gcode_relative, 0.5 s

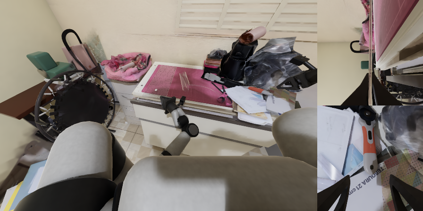R 510 -595 123, 55 9 -83, 38 -91 15, 55. L 523 47 26, 85 53 -3, -3 -1 -100, 3. Base. Camera 66 63 429, 70 1 -72, 0 -100 -1

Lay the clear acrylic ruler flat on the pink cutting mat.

T1 G91 G1 X0.0 Y0.0 Z0.0 A0.0 B0.0 C0.0 S54.7
T2 G91 G1 X0.8 Y-0.6 Z6.2 A0.1 B-0.9 C0.3 S78.0
